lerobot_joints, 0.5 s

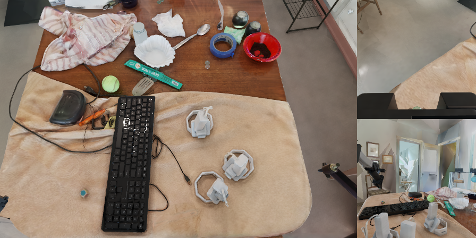R joints 53 134 113 -25 10 10, 378 458 90, 56 45 -70, 62 -78 0, 15. Camera 155 -3 767, 38 -14 -91, -35 -94 0
{"j1.pos": 52.6, "j2.pos": 133.7, "j3.pos": 113.2, "j4.pos": -24.5, "j5.pos": 10.0, "j6.pos": 10.0, "grip.pos": 20}

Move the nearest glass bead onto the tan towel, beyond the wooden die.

{"j1.pos": 52.5, "j2.pos": 136.1, "j3.pos": 113.4, "j4.pos": -23.1, "j5.pos": 9.7, "j6.pos": 9.7, "grip.pos": 0}
